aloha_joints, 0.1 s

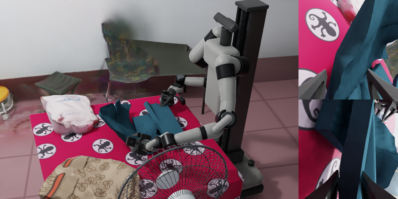R joints 56 2 33 -142 -78 -72 -11, 271 -141 53, 73 61 -30, 23 19 95, 30. L joints -19 37 -18 -84 62 41 -41, 540 128 88, 40 -86 -33, -46 -50 74, 56. Camera 928 1435 1275, -28 -78 -56, -94 34 0
[-0.329, 0.650, -0.321, -1.459, 1.084, 0.724, -0.709, 0.62, 0.983, 0.035, 0.577, -2.473, -1.366, -1.251, -0.192, 0.33]

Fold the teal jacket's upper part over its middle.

[-0.297, 0.676, -0.327, -1.504, 1.059, 0.648, -0.780, 0.62, 0.983, 0.035, 0.577, -2.473, -1.367, -1.251, -0.192, 0.00]
